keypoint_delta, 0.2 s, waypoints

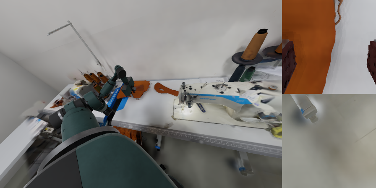R 490 828 -158, 36 88 32, 63 3 -78, 86. L -258 570 557, 1 100 1, -24 1 -97, 41. Base. Head 52 56. Camera 644, -23 71 67, 95 31 0

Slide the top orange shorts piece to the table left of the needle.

R500500500500500500500500500 L495505499499499504496500495 B500500501 E500500
